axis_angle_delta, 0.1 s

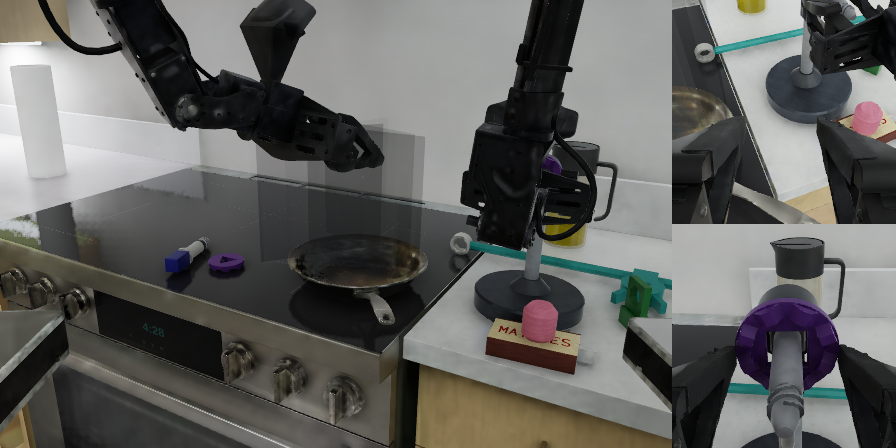R 454 -254 198, 90 -44 0, -44 -90 -1, 58. L 347 -21 255, 57 -76 -31, -80 -60 0, 41. Camera -290 7 397, 94 0 -33, 0 -100 0

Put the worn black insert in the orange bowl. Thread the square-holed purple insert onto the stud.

right position: 0.3 -0.2 0.1; rotation: -0.67 0.75 0.02 0.1; gripper: 4.5
left position: 0.0 0.0 0.0; gripper: 4.0
